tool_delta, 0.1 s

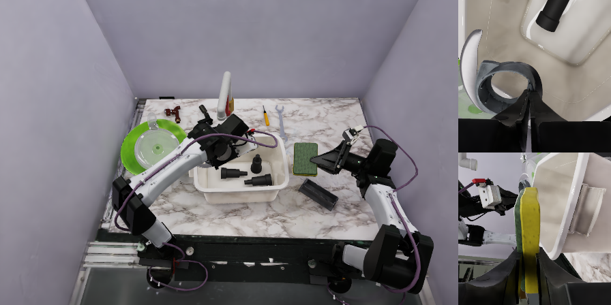R 260 723 421, -86 8 50, 21 95 22, 13. L -63 752 444, 10 91 41, 41 34 -85, 4. Camera 974, -2 85 53, 100 3 0

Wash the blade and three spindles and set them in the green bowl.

R500500500500500500487 L537485513499499501496
